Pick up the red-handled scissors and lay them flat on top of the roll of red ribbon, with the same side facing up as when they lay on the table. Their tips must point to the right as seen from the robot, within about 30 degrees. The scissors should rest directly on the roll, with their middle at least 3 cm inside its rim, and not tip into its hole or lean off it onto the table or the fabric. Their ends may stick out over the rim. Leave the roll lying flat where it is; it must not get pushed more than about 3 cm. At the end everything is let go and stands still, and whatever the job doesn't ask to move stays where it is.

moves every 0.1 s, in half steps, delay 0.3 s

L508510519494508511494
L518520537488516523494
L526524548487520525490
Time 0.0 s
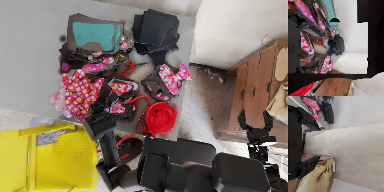C580 R641763286506524597600502493108e625740136 L473768322546557568582503443108e465753204

L526528548487520525492
L524528548487518527489
L524528548485518527492
L524528548485520527489
L522528549485520527492
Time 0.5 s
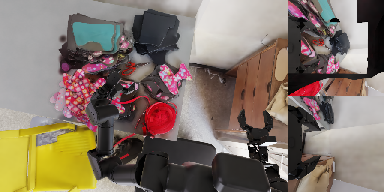C580 R641763286506524597600502493108e625740136 L478774333540574554570513430097e455744218

L521530545485520527490
L519530543487520527493
L518534539487518527490
L518536539485518527492
L519544541487518525493
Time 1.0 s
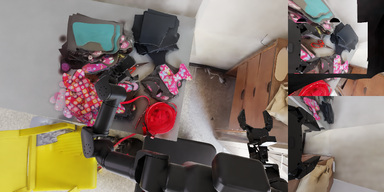C580 R641763286506524597600502493108e625740136 L483782345528589537552518417083e450733240

L519550545488518523495
L516538527491512514500
L513534524495508513500
L507538523493510516500
L516540517492510512500
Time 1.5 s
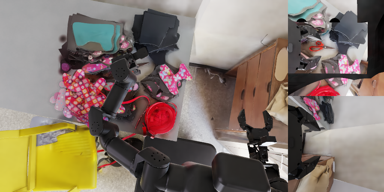C580 R641763286506524597600502493108e625740136 L488793354514596523535517408074e458728258

L506530517494506511500
L502518512497504507500
L504514509497504505500
L502516508497504505500
L506516507497504505500
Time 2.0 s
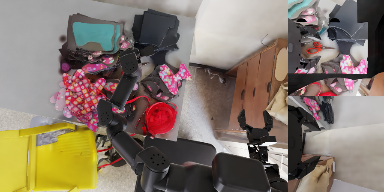C580 R641763286506524597600502493108e625740136 L489801358505598517527515405073e466729266

L501512506499504504500
L503510505499504504500
L503510505
L505510505498502502500
L501510506499502504500
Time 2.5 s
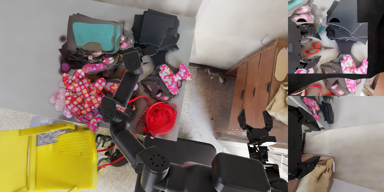C580 R641763286506524597600502493108e625740136 L489805360501599515524515404073e470729268

L501506504
hold
hold
hold
hold
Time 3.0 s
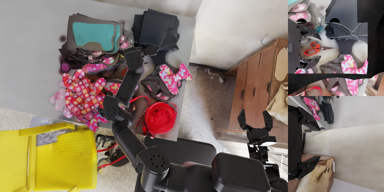C580 R641763286506524597600502493108e625740136 L490807360499599514523514404073e472730270

hold
L498524502499500496467
L495548503499500494467
L490552500499498494475
L492548500499498494490
L496538499
L498528498
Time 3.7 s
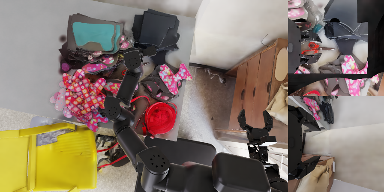C580 R641763286506524597600502493108e625740136 L489814362502599515522514404043e475731271

L501522504
L501522504
L500514500500500500460
L500504500500500500460
L500502498500500500470
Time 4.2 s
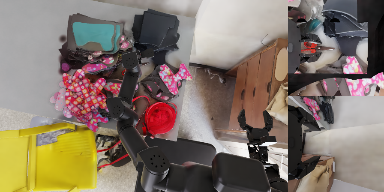C580 R641763286506524597600502493108e625740136 L489821362504599514523513404041e478732272

L500504498498500500478
L500504498498500500478
L499504496500500500478
L507500493499500496490
L516494489496500491490
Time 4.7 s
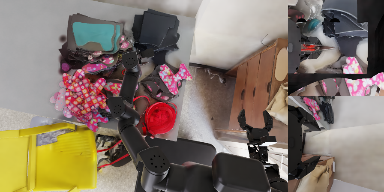C580 R641763286506524597600502493108e625740136 L489821363504599515523513404023e479732272

L520492490496500489490
L521490494498500490490
L527492491
L531494490
L530476486502500502490
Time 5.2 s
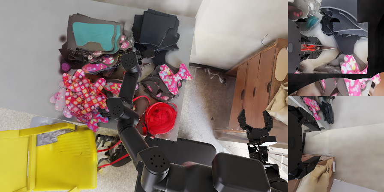C580 R641763286506524597600502493108e625740136 L493821360510599512523510403022e478733271

L523454483503500505490
L524432479503502505490
L528420476503502505490
L523430481503502505490
L520446486503502505490
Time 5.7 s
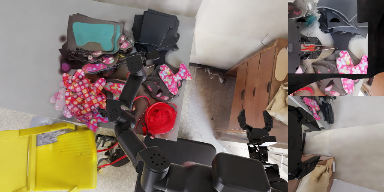C580 R641763286506524597600502493108e625740136 L499813355507599512524510403022e474734267

L509472492
L504488501
L498496502
L498496502
L499496504
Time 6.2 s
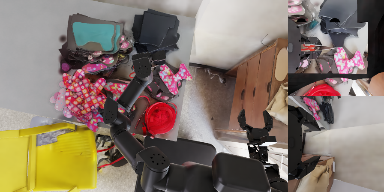C580 R641763286506524597600502493108e625740136 L503802351504599514523513403022e469733264

L497496505
L498496502
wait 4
L507502472500506500490
L513502442500512500490
L511506453500508500490
L515506452500508498490
L518504439500512498490
L520508427498514500490
L520508427498514500490
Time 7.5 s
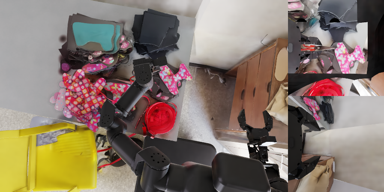C580 R641763286506524597600502493108e625740136 L505802342504599515517514402022e463734259

L520506427500514500490
L518506427500514498490
L519506425500516498490
L518506425498514500490
L519506425498514500490
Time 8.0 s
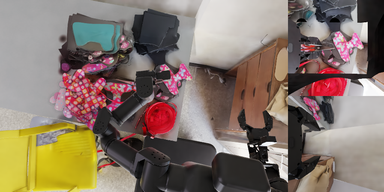C580 R641763286506524597600502493108e625740136 L510803324506599514504514401022e456733251

L520506427500514500490
L518506427500514500490
L518506427498514498490
L518504427498514498490
L518504425500514500490
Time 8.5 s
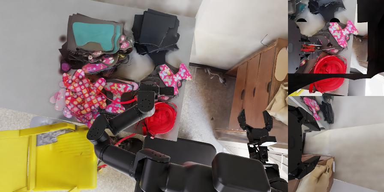C580 R641763286506524597600502493108e625740136 L514804306508599513491514401022e449731243

L519506425500514500490
L519508423498514500490
L517506423498514500490
L519506423498514498490
L519512423498516498490
